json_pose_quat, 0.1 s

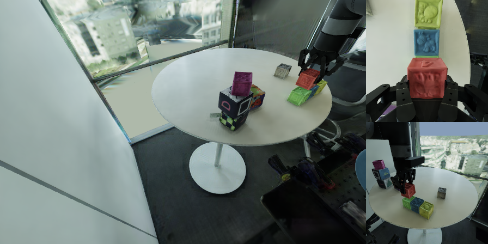R 424 -111 122, 0 0 -100, -99 -12 0, 46. Camera 151 532 460, 65 -23 -72, -42 -90 -10
{"arm": {"position": [0.424, -0.111, 0.122], "rotation": [0.001, -0.747, 0.664, 0.000], "gripper": 0.046}}

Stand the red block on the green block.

{"arm": {"position": [0.423, -0.110, 0.120], "rotation": [0.001, -0.747, 0.664, 0.002], "gripper": 0.006}}
